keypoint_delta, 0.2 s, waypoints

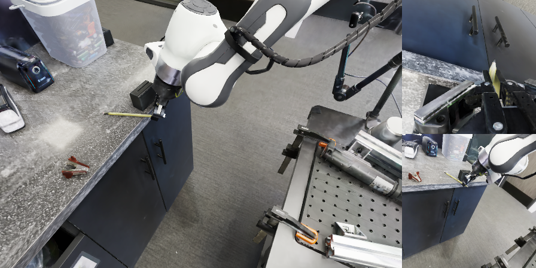R -134 524 483, -37 93 3, -8 0 -100, 7. Camera 535, 0 79 62, 100 0 0

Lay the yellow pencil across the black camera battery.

R501497499499500493500500507
